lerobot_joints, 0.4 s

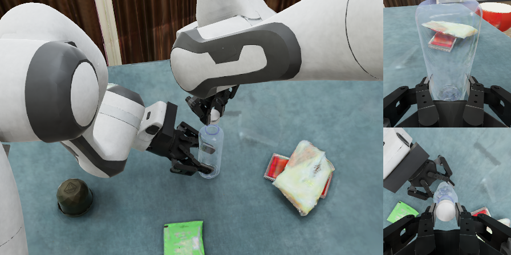R joints 30 -8 -12 -139 0 133 -57, 448 -96 220, 1 3 -100, 51 -86 -2, 29. L joints -10 34 -10 -122 -75 123 104, 444 -89 54, -24 -83 -50, -96 26 2, 49. Camera -99 39 887, 61 -10 -79, -16 -99 0
{"right_j1.pos": 30.2, "right_j2.pos": -7.5, "right_j3.pos": -11.7, "right_j4.pos": -139.3, "right_j5.pos": 0.0, "right_j6.pos": 132.8, "right_j7.pos": -56.9, "right_grip.pos": 35, "left_j1.pos": -9.6, "left_j2.pos": 33.6, "left_j3.pos": -9.5, "left_j4.pos": -122.1, "left_j5.pos": -75.1, "left_j6.pos": 122.5, "left_j7.pos": 104.5, "left_grip.pos": 57}

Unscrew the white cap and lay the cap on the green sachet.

{"right_j1.pos": 30.5, "right_j2.pos": -7.0, "right_j3.pos": -11.7, "right_j4.pos": -138.1, "right_j5.pos": -2.1, "right_j6.pos": 130.9, "right_j7.pos": -56.6, "right_grip.pos": 15, "left_j1.pos": -9.6, "left_j2.pos": 33.6, "left_j3.pos": -9.5, "left_j4.pos": -122.1, "left_j5.pos": -75.1, "left_j6.pos": 122.5, "left_j7.pos": 104.5, "left_grip.pos": 35}
